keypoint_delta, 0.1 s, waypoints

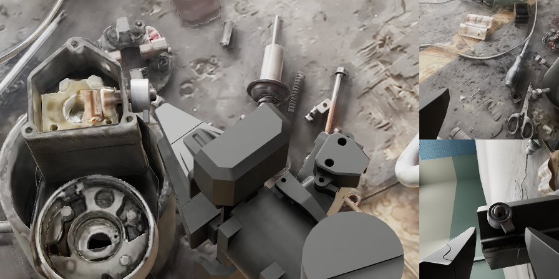R -25 756 274, -64 13 76, -1 98 -18, 38. L -320 735 197, 12 66 74, 99 -1 -16, 85. Camera 1005, 0 94 34, 100 0 0

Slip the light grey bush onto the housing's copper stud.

R505499495498495500497503498 L500500500500500500500500500
